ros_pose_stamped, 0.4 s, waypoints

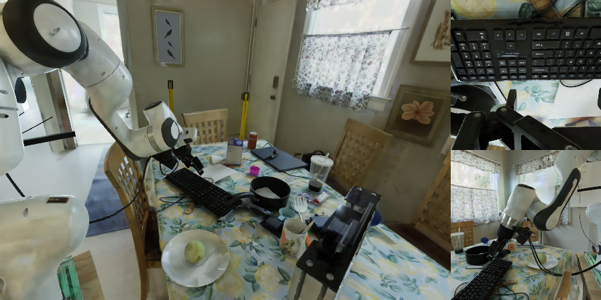R 566 285 161, 49 -3 -87, -5 100 -6, 88. Camera 97 -418 635, 61 68 -40, 76 -65 6
pose: {position: {x: 0.5658, y: 0.2847, z: 0.1615}, orientation: {x: -0.034, y: 0.967, z: -0.024, w: 0.252}}
gripper: {position: 0.0878}

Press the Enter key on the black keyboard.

pose: {position: {x: 0.5692, y: 0.2867, z: 0.1625}, orientation: {x: -0.036, y: 0.966, z: -0.024, w: 0.255}}
gripper: {position: 0.0874}
